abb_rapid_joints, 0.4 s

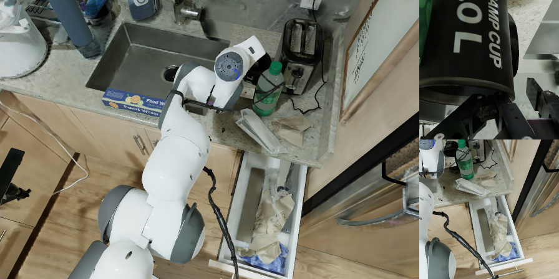R joints 4 59 3 -52 9 157 -17, 951 102 168, 71 16 -69, -23 97 -1, 31. Camera 274 -125 942, 39 20 -90, 46 -89 0
MoveAbsJ [4.2,59.0,2.7,-52.3,8.9,157.1,-16.7], vmax, fine, tool0;
g_MoveTo 30.5;

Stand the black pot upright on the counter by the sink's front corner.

MoveAbsJ [4.3,59.9,2.4,-50.9,8.9,156.7,-16.6], vmax, fine, tool0;
g_MoveTo 0.0;
